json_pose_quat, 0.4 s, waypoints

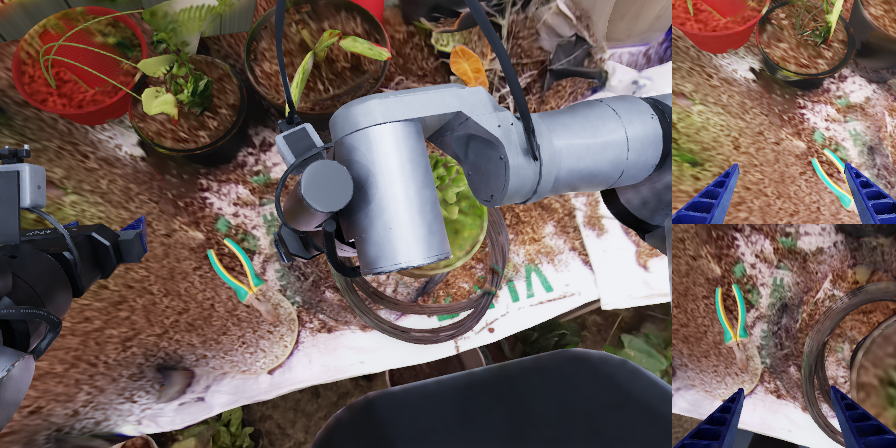R 363 1 219, 32 18 -93, 29 -95 -9, 68. L 424 255 240, 69 -20 -69, -18 -98 11, 86. Camera 146 29 810, 35 -8 -93, -22 -98 0
{"right": {"position": [0.363, 0.001, 0.219], "rotation": [0.070, -0.973, -0.135, -0.174], "gripper": 0.068}, "left": {"position": [0.424, 0.255, 0.240], "rotation": [0.085, 0.917, -0.063, 0.384], "gripper": 0.086}}

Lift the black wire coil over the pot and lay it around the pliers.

{"right": {"position": [0.348, -0.100, 0.273], "rotation": [0.088, -0.977, -0.079, -0.179]}, "left": {"position": [0.416, 0.203, 0.212], "rotation": [0.100, 0.936, -0.038, 0.336], "gripper": 0.073}}
